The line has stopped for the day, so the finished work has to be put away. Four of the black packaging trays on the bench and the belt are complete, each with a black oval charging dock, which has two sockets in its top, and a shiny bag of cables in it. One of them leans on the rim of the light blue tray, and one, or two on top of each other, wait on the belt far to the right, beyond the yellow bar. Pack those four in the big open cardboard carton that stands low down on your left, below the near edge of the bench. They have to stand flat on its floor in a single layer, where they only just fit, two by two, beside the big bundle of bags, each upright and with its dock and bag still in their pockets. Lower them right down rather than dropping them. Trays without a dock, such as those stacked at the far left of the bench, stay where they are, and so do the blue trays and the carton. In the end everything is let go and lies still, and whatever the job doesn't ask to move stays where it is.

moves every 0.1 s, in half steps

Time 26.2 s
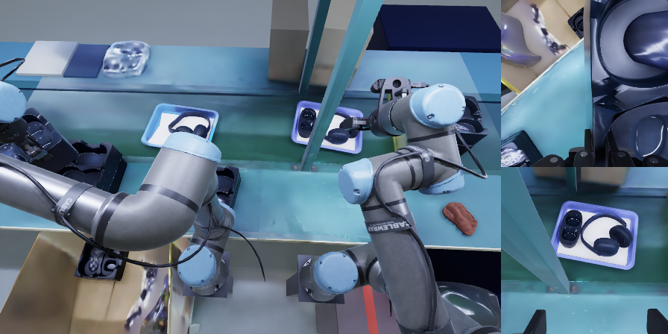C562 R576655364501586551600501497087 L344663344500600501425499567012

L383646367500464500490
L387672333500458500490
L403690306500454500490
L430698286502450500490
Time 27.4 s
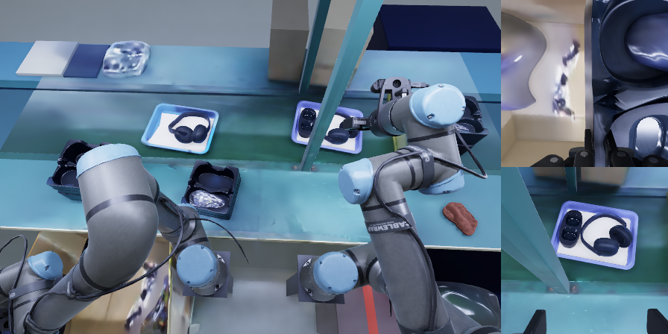C562 R576655364501586551600501497087 L332741259496600500400496501012

L506510496
hold
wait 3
L496514498
L482542493
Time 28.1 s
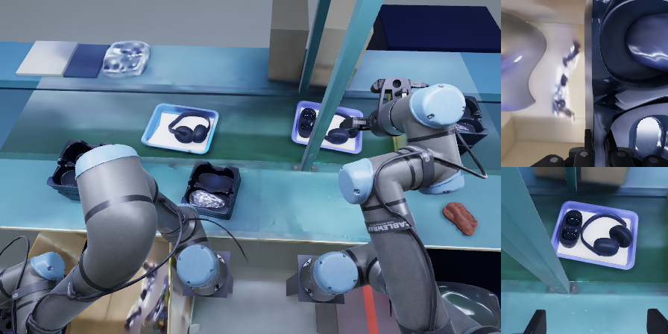C562 R576655364501586551600501497087 L332743258496600500400496501012

L465586486
L453630481
L449668481
L455694485
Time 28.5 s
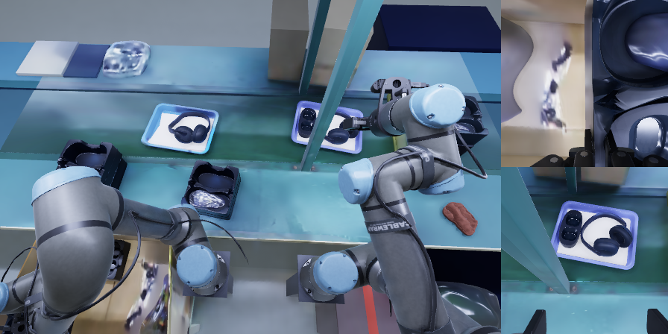C562 R576655364501586551600501497087 L324767255497600500400497501012

L468712492
L490720501500498500490
L509714511
L523696517
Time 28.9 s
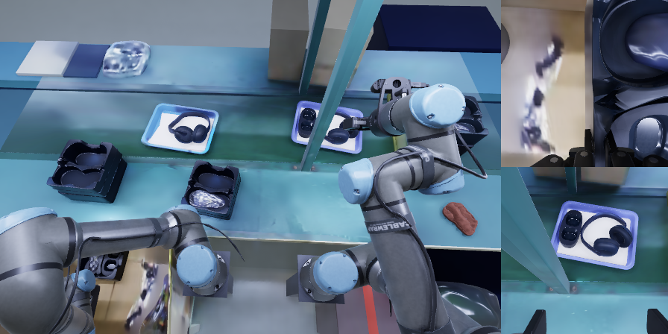C562 R576655364501586551600501497087 L323806256496600500400496500012

L533666522
L531628520
L523580513
L510536507
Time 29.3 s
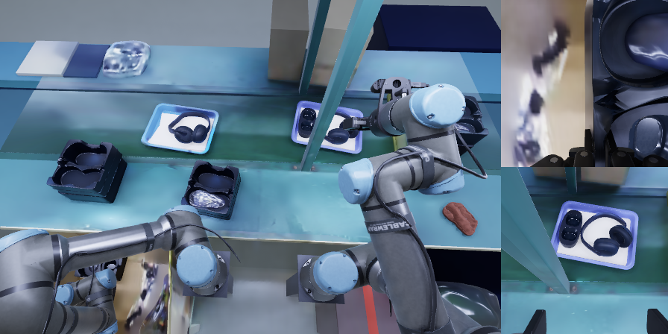C562 R576655364501586551600501497087 L328827259497600500400497500012

L502508500
hold
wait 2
L486530499
L464598498
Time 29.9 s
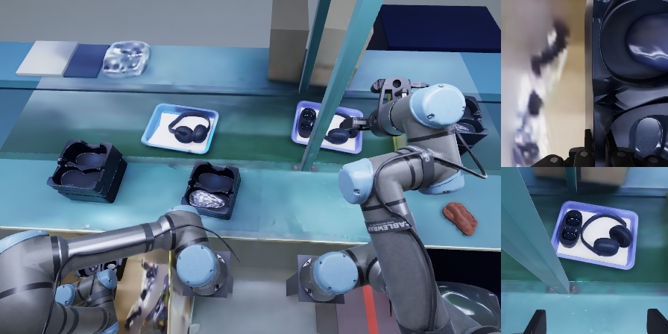C562 R576655364501586551600501497087 L327831258496600500400496500012

L448662501500498500490
L460656506
L482586507
L498524504
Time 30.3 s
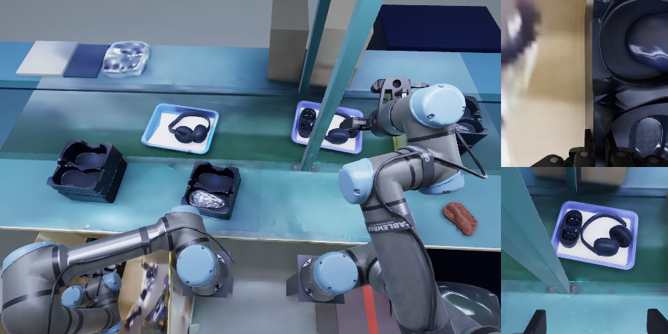C562 R576655364501586551600501497087 L320853259497600500400497499012

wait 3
R504498504
R517494519496502498500
R536486540490502495500
R559484561484504493500
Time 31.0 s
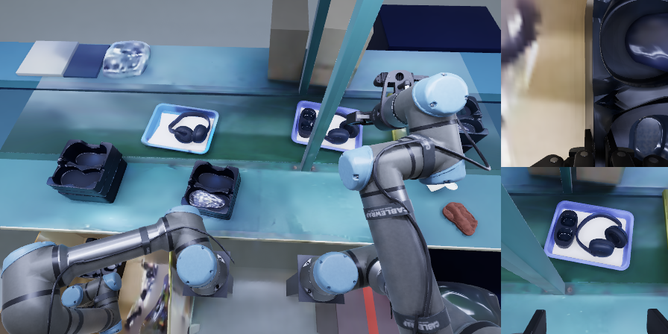C562 R580653369503588547600499496087 L321853259497600500400497499012

R584486577482504493500
R609496590480506493500
R637508596478506497500
R661524597476506499500
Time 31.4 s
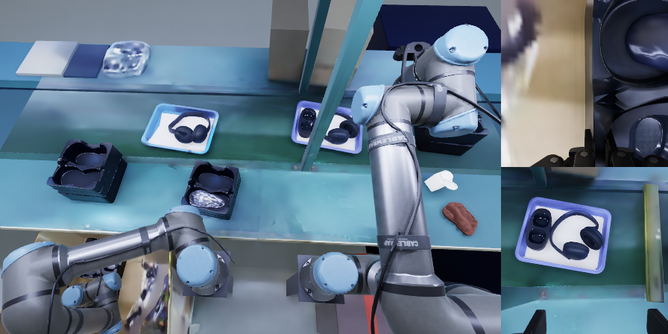C562 R600653385507593536600495493087 L321853259497600500400497499012

R681538588476506503500
R694554573478504505500
R697564553482504507500
R688570535484504507500
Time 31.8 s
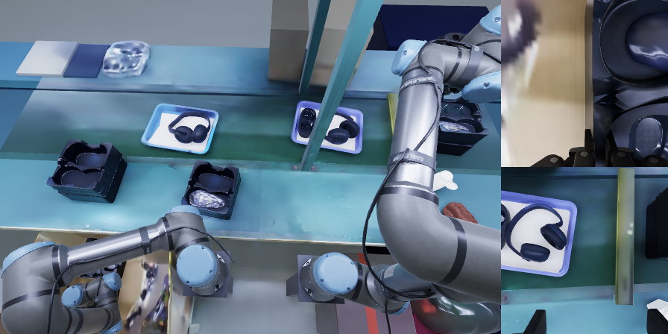C562 R635662397506597523600497491087 L321853259497600500400497499012

R665566519488504507500
R630558507490504507500
R582538501496502506500
R536518498
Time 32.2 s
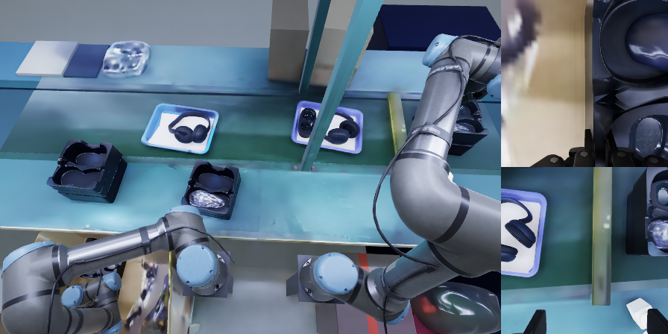C562 R656672399502598517599500489087 L321853259497600500400497499012

R508504498
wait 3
R506502508
R522508529
R547516557
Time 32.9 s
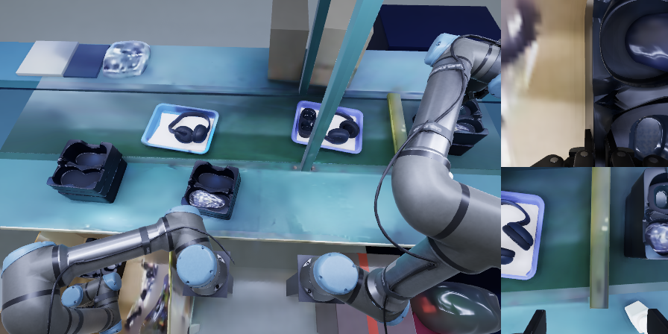C562 R659673402502598518599500489087 L321853259497600500400497499012

R571528582
R590542599
R602560608
R608578606
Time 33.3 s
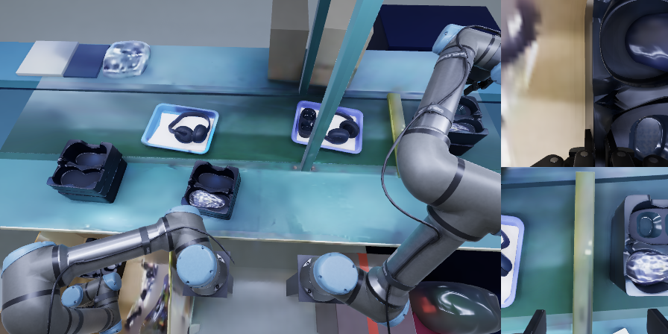C562 R675681419502598518599500489087 L321853259497600500400497499012

R609592598
R603600586
R592602571
R577594554
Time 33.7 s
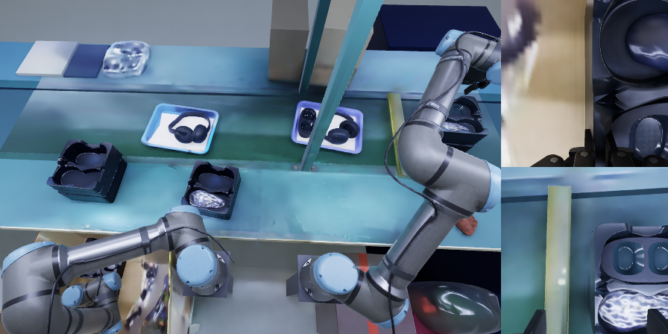C562 R693698435502598518599500489087 L321853259497600500400497499012

R558578537
R537552520
R516524509
R504508502
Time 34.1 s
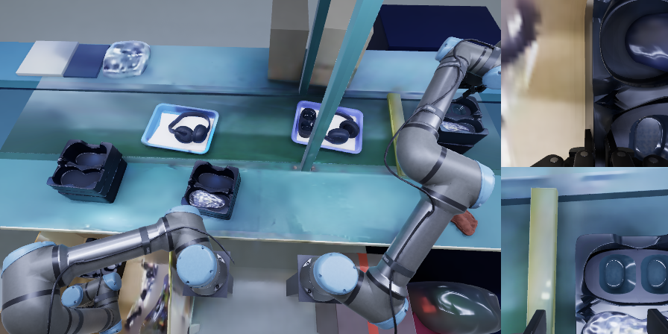C562 R699706438502598518599500489087 L321853259497600500400497499012

hold
hold
hold
hold
R497526510
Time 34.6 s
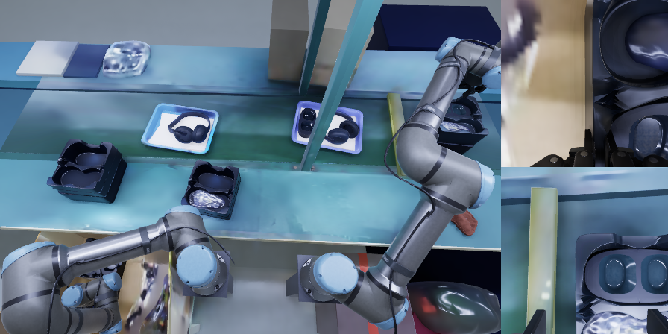C562 R699707439502598518599500489087 L321853259497600500400497499012

R491586526
R480642537
R476636531
R485574515
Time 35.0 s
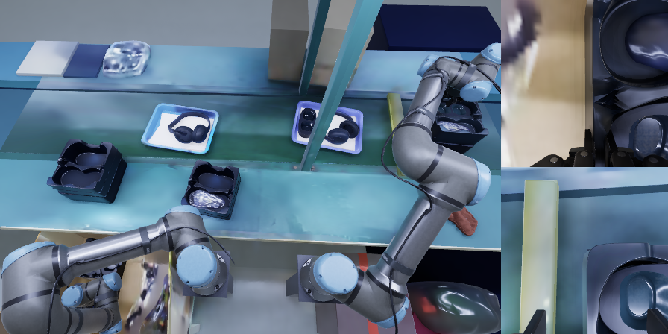C562 R696727444502598518599500489087 L321853259497600500400497499012

R496522504
hold
hold
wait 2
R500500498500500500460
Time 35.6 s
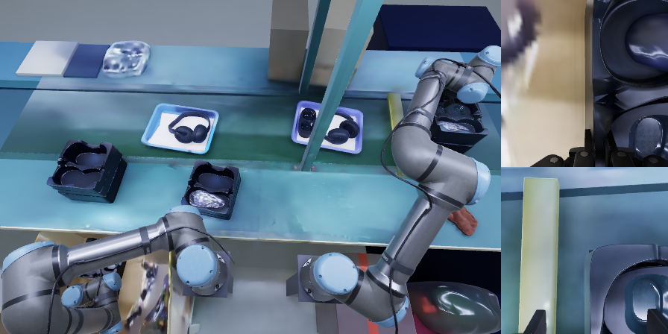C562 R696728444502598518599500489087 L321853259497600500400497499012

R500500500500500500460
R500500500500500500460
R500496500500500500460
R500500498500500500460
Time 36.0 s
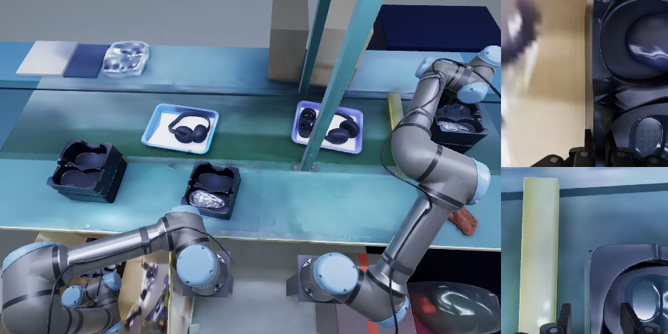C562 R696728444502598517599500489042 L321853259497600500400497499012

R500500500500500500460
R500500500500500500464
R500496500500500500479
R500500500500500500489
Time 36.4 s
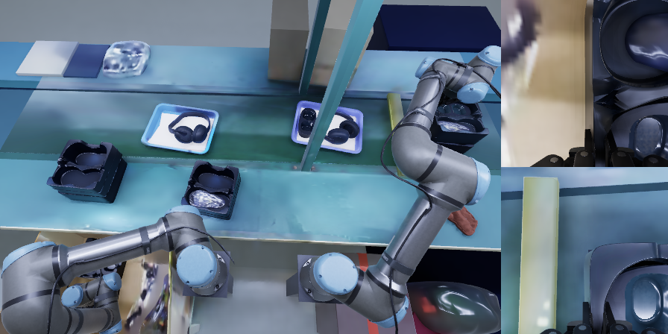C562 R696728444502598517599500489011 L321853259497600500400497499012

R500500500500500500489
R500500500500500500490
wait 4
R500480500
R500460500
R498428498
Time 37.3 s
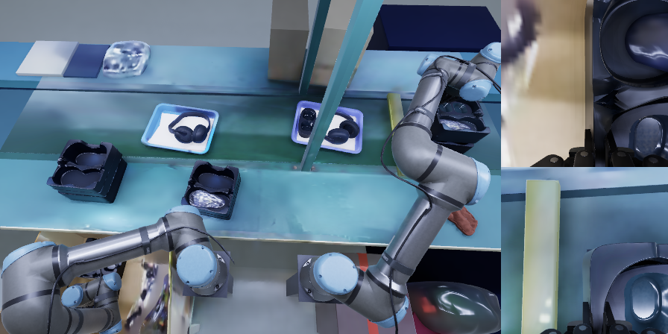C562 R696724444502599517599500489011 L321853259497600500400497499012

R496414496
R477400475500494500490
R463394454500490498490
R442406429500486500490
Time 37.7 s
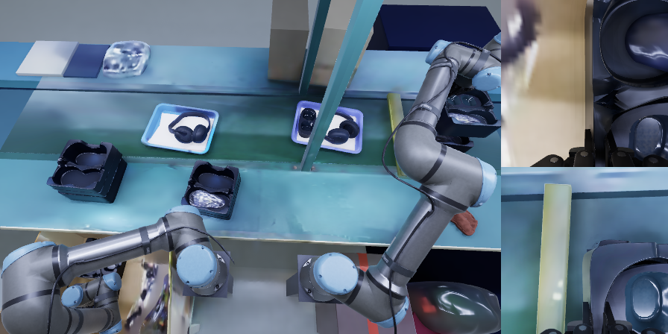C562 R691708438501599517600500493011 L321853259497600500400497499012

R436416422500486500490
R431424416500484500490
R431422416500484498490
R431426418502486498490
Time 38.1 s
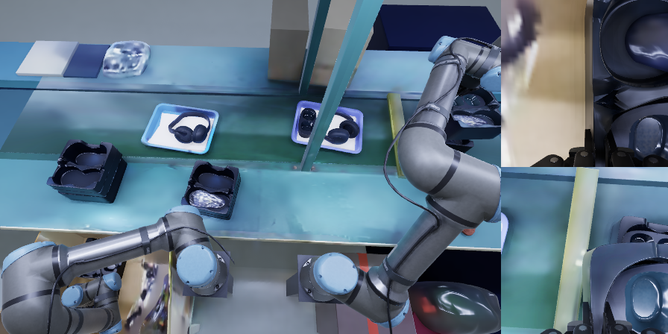C562 R679694423500599516600500502011 L321853259497600500400497499012

R432428420502486500490
R440434428500488500490
R446440433500488500490
R455450445500492500490
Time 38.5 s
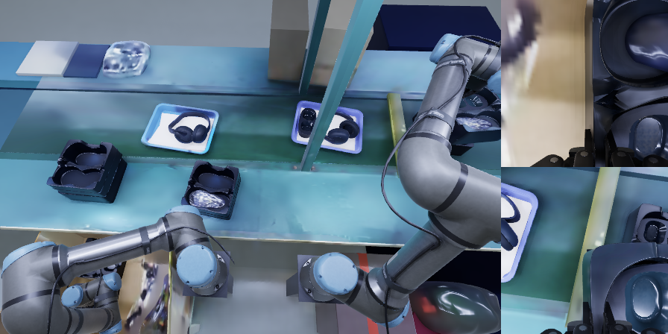C562 R669682410498599517600500509011 L321853259497600500400497499012

R461458452500492500490
R477474475
R489490487
hold
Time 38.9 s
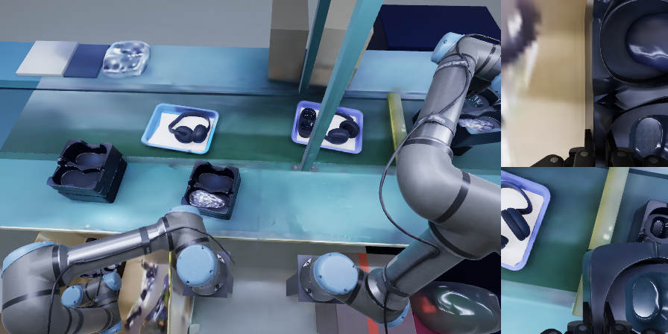C562 R665678405498599516599500512011 L321853259497600500400497499012

hold
hold
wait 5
R490498499
R462494500
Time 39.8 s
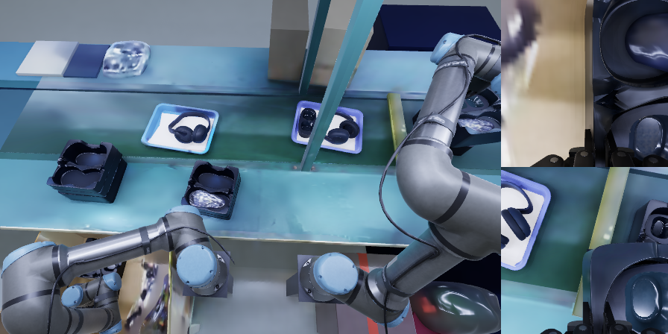C562 R664678405498599516599500512011 L321853259497600500400497499012

R420488495498504500490
R379486487498508500490
R347486473498512500490
R324492458498512498490
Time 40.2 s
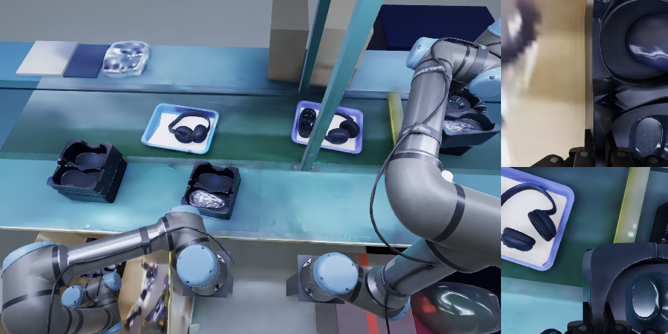C562 R641676402499599515600500507011 L321853259497600500400497499012

R309500439498514498490
R304514419498514498490
R311528399498516498490
R324544382498516498490
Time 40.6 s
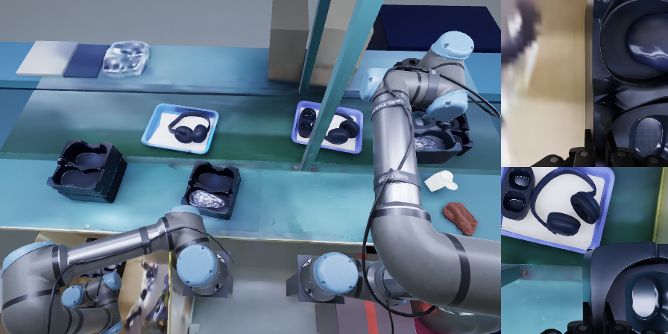C562 R607679387502599514600499498011 L321853259497600500400497499012

R343560371500516498490
R367576366502516498490
R391588370502516498490
R415594379502516498490
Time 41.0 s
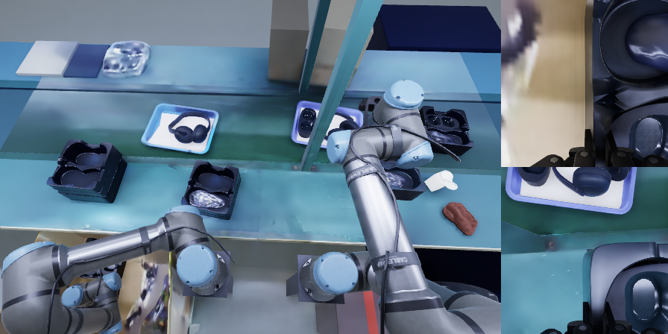C562 R583693363504599515599497488011 L321853259497600500400497499012

R436596392504514498490
R455590409504512498490
R468580428504508498490
R479562449502506500490
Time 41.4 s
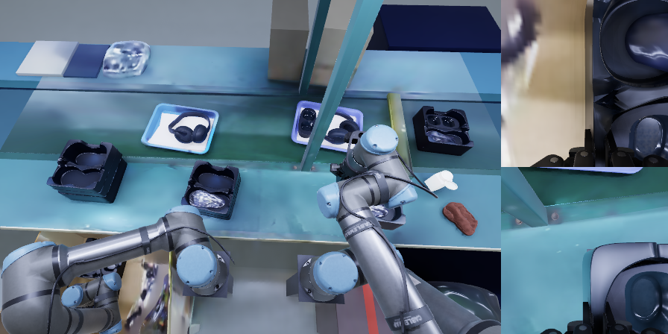C562 R575708347506598517598497482011 L321853259497600500400497499012

R490540469
R497518486
R498506496
hold
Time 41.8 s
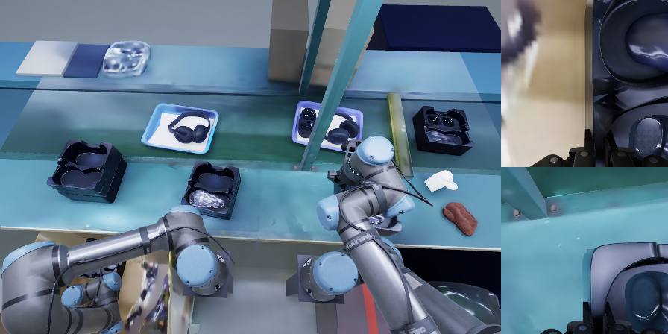C562 R574712344506598517598497481011 L321853259497600500400497499012

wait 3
R490504505
R463512522500496500490
R422526540500490500490
R379540551498484500490
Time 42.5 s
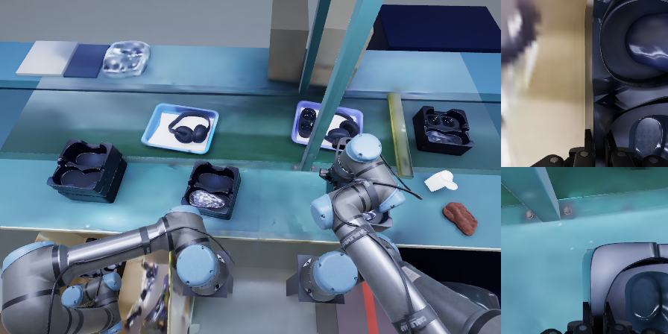C562 R565715349505598517599497484011 L321853259497600500400497499012

R343552549498480500490
R318560538498478500490
R303566517500478500490
R304568493500478498490
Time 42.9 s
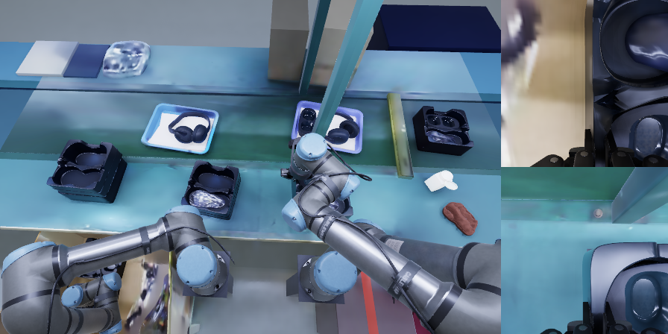C562 R532725354503598517600497498011 L321853259497600500400497499012

R317566472500478498490
R342560459500480498490
R378548459500486500490
R426532470500492500490
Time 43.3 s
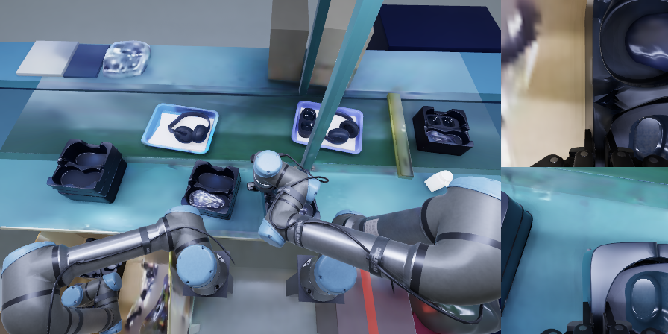C562 R505735348502598518600497509011 L321853259497600500400497499012

R469514486
R492504496
hold
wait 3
R500524502
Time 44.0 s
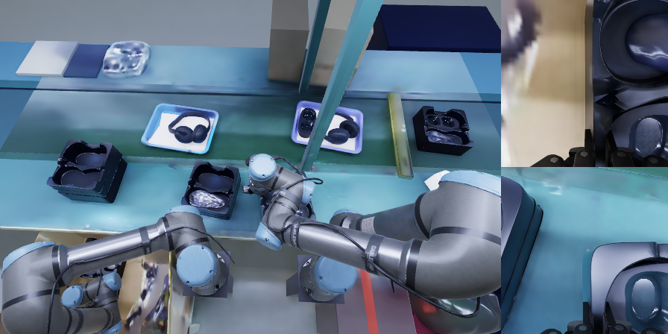C562 R502737347501598518599497510011 L321853259497600500400497499012

R500568502
R502586500
R502556498
R500516498
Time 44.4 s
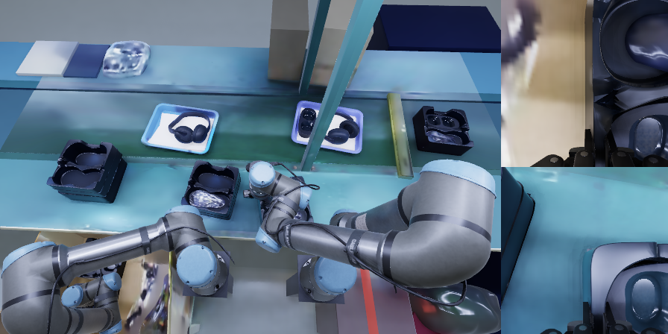C562 R502748347502598517599497510011 L321853259497600500400497499012

hold
hold
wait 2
R500500500500500500532 L500500500500500500531
R500500500500500500532 L498500500500500500531
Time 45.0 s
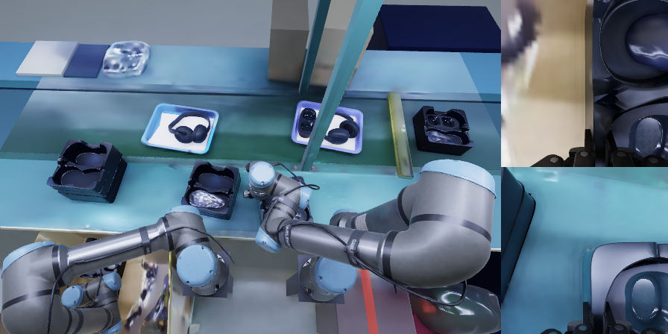C562 R502748347502598518599497510016 L321853259497600500400497499017

R500500500500500500532 L498500500500500500531
R500500500500500500521 L500500500500500500520
R500500500500500500509 L500500498500500500508
hold
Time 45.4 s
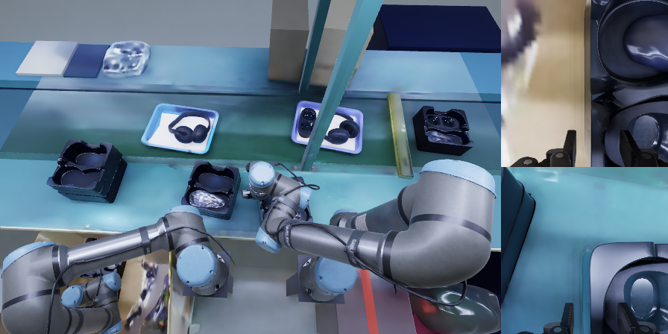C562 R502748347502598518599497510042 L321853259497600500400497499043

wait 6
R500480500 L500482500
R500462500 L500464500
R504434502 L502440502
R508426502 L502430502
